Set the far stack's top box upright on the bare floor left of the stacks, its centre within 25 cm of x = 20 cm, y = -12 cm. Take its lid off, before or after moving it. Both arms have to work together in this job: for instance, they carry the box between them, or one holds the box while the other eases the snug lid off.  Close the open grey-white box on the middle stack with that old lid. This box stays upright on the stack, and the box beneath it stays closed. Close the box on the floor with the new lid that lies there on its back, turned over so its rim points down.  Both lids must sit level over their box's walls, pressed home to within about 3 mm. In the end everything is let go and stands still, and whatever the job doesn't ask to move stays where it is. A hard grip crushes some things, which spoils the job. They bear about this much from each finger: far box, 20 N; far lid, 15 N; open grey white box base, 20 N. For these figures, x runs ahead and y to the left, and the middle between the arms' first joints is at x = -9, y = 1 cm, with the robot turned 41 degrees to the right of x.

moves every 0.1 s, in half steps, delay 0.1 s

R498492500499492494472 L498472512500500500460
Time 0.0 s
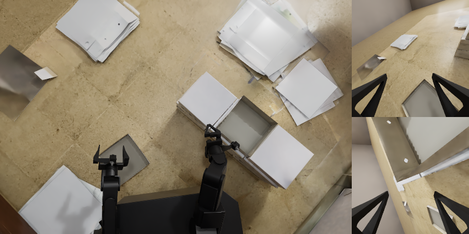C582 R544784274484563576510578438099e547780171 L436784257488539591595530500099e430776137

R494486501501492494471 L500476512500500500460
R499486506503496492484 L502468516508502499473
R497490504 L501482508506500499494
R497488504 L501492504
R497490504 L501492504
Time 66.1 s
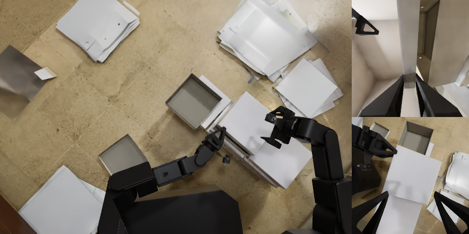C582 R595747278456588518537500593099e639702200 L557769278561514578486599493023e455741222

L494500499
L496502499500498500500
L496502499
L494502499
L494504501
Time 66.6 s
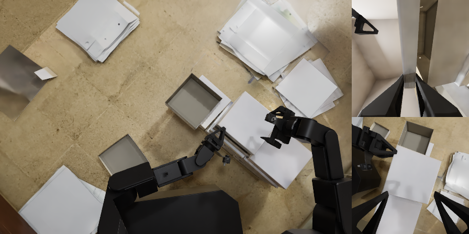C582 R595747278456588518537500593099e639702200 L557770278561514578486599493023e455741221

L494504501500498500500
L494504501
L494504499
L494504501500498500500
L494504501
L494504501
L494506501
L494508501500498500500
L493510503
L491512505
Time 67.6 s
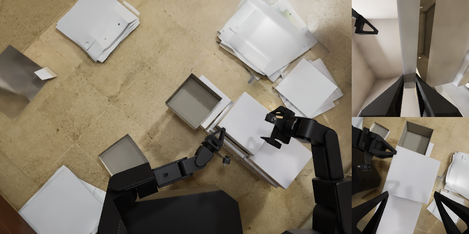C582 R595747278456588518537500593099e639702200 L557770277560514579487599493023e456742221

L491510505
L491510505
L491508505
L491508505
L491508505
L491508505
L495506503
L496504501
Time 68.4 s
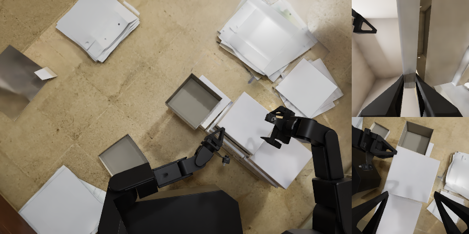C582 R595747278456588518537500593099e639702200 L557771278560514579487599493023e456743221

L496502501
hold
hold
hold
hold
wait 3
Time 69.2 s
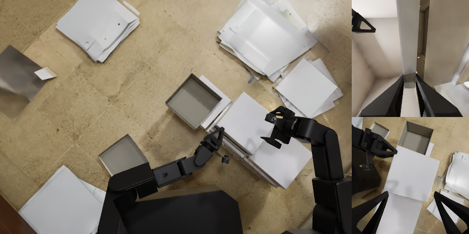C582 R595747278456588518537500593099e639702200 L556772278560514579487599493023e455743221

hold
L499500496
L497500493
L495500491
L496498489
L502494488
L506492489
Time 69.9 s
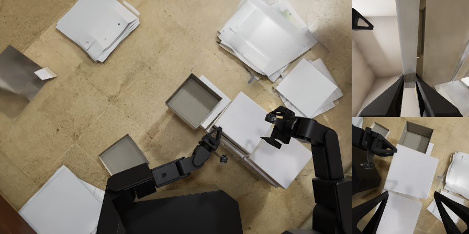C582 R595747278456588518537500593099e639702200 L554773278558514580486599493023e454743220

L509492491
L509492491
L509492491
L509492491
L507494493
L505496495
L505498497
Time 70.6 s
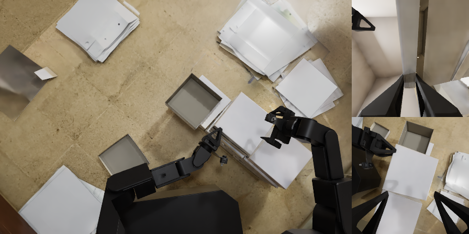C582 R595747278456588518537500593099e639702200 L554772277559514580487599493023e454743220

L503498496
hold
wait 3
L500500498
L497500495
L495500493
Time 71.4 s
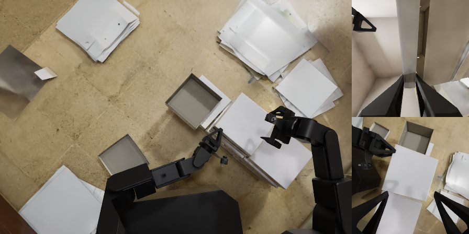C582 R595747278456588518537500593099e639702200 L554771277559513579487599493023e453743220

L493502493
L492502499
L494502501
L495502503
L495502503
